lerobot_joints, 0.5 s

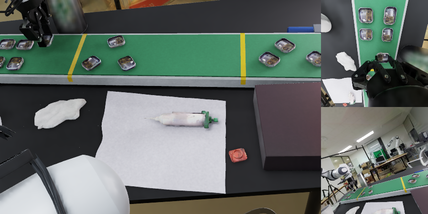R joints 39 46 -21 -85 19 129 103, 667 264 94, 2 -1 -100, 100 -3 2, 46. Camera -123 -204 748, 63 14 -76, 9 -99 -11
{"j1.pos": 38.9, "j2.pos": 46.1, "j3.pos": -21.4, "j4.pos": -85.5, "j5.pos": 19.1, "j6.pos": 129.0, "j7.pos": 102.8, "grip.pos": 52}

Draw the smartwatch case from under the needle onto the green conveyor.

{"j1.pos": 36.9, "j2.pos": 52.4, "j3.pos": -19.9, "j4.pos": -76.1, "j5.pos": 20.1, "j6.pos": 125.4, "j7.pos": 103.7, "grip.pos": 7}
